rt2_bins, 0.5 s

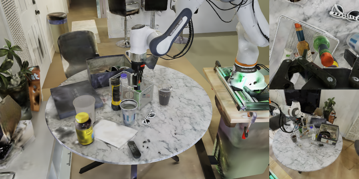R 636 124 152, 0 0 -100, 24 97 0, 85. Camera 631 1159 797, 2 -84 -54, -100 -2 0

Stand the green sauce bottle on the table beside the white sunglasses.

0 128 128 128 129 128 129 214
